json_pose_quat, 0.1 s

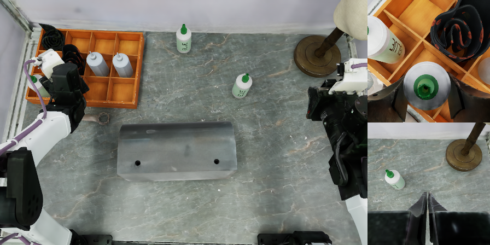R 378 -310 263, 93 -1 -36, -1 -100 1, 0. L 484 371 64, 68 50 -54, 58 -81 -3, 50. Camera 116 2 866, 29 0 -96, -1 -100 0
{"right": {"position": [0.378, -0.310, 0.263], "rotation": [0.005, 0.825, -0.003, 0.565], "gripper": 0.000}, "left": {"position": [0.484, 0.371, 0.064], "rotation": [0.159, -0.836, -0.261, -0.455], "gripper": 0.050}}

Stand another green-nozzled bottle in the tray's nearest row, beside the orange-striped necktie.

{"left": {"position": [0.486, 0.376, 0.066], "rotation": [0.165, -0.818, -0.281, -0.475], "gripper": 0.008}}
